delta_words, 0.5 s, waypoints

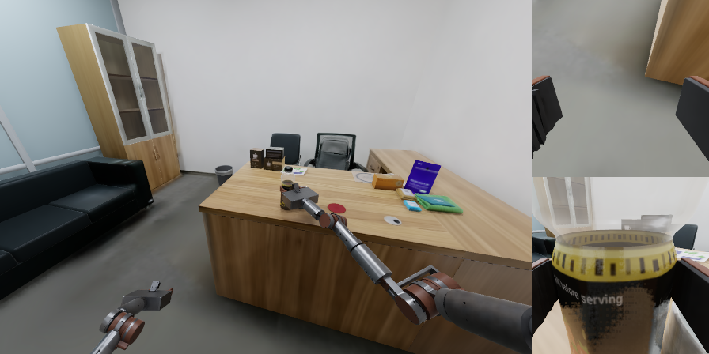R 115 428 810, -39 0 92, 92 0 39, 72. L -467 798 524, -3 67 75, 100 4 0, 72. Base. Camera 550, 0 41 91, 100 0 0

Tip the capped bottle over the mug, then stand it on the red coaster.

R left 6 up 1 away 12 L right 0 B500500500
